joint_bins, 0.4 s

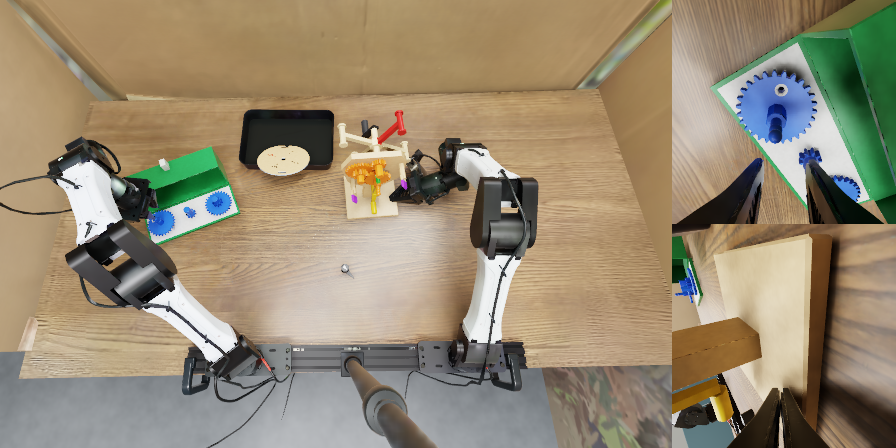R joints -1 138 96 -61 -56 -11, 407 -119 24, -9 83 -55, 0 -55 -83, 0. L joints 36 127 112 -76 2 -48, 350 500 98, 2 -3 -100, 99 -12 3, 27. Camera 33 34 893, 33 1 -94, -1 -100 -1

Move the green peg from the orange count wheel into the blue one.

128 128 128 128 128 128 0 128 128 129 128 127 127 79
